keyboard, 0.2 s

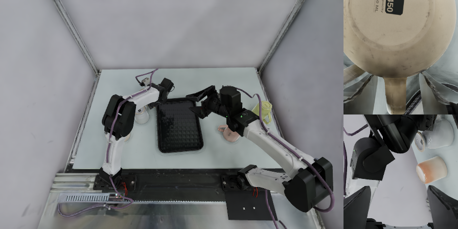R 72 603 420, -62 40 67, 24 91 -33, 62. L -139 813 568, -49 70 52, 74 2 68, 44. Camera 854, -2 86 51, 100 2 0

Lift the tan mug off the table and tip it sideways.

R> r1 x1 L> x44
